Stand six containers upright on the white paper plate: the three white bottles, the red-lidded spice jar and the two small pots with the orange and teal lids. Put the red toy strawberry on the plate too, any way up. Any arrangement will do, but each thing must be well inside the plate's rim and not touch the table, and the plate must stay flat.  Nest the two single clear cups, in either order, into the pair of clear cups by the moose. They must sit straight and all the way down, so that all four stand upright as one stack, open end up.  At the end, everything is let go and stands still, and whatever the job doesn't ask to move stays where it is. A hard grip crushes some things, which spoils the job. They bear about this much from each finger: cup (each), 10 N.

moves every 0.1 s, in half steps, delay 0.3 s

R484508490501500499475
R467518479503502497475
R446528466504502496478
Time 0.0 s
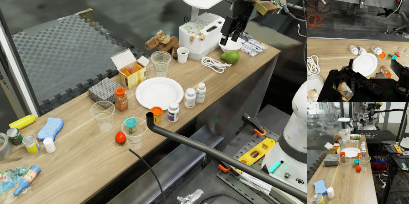C545 R564649476478596481438471427082e618537386

R432536458504504496487
R426538452506504494500
R424538452504506496500
R425538453504506496500
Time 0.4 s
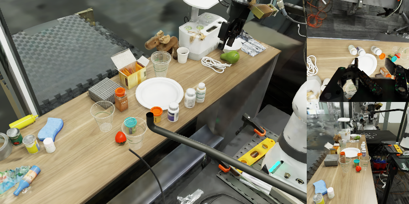C545 R560652473479596481438472427059e618537386

R425540453504508496500
R426540455504508496500
R426542455504508496500
R425542456504508496500
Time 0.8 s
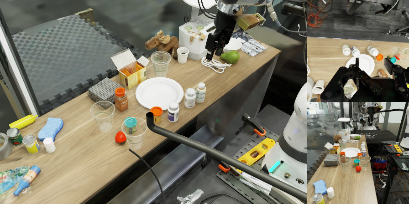C545 R549657465482597484437476426057e615537386

R425542456506508494500
R425542456506506494500
R424542455504506496500
R424542455504506496500
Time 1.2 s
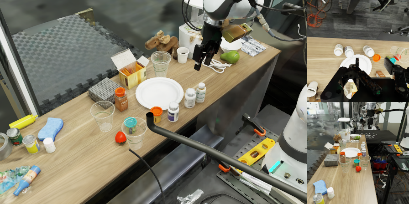C545 R539663458485598486435480427057e611537387

R425542456503508494500
R425542456503508494500
R424542458503508494500
R421542460504508496500
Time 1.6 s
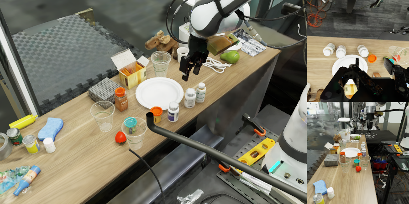C545 R528669451487599489434484427057e605537390

R418542460504506496500
R417542462506506494500
R418542463504506493500
R418542463506506492500
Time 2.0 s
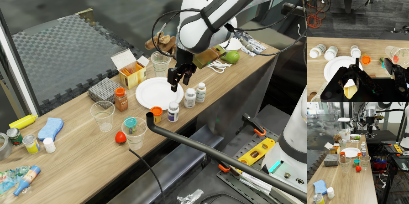C545 R518675443490599491432487428057e598538392

R418544466506506492500
R417544465507506493500
R417544465506504494500
R417544465506504494500
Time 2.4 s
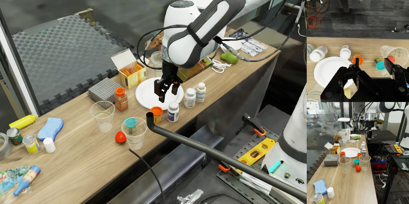C545 R508680436493599493431490429057e589539395

R417544465506504494500
R421542466506506494500
R428540470506506494500
R436534476506504494500
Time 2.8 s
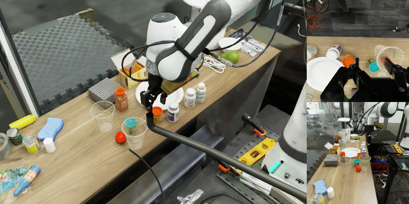C545 R497686429495600496430494429057e579543397

R453524487504504496500
R460520494
R467516496
R472512497
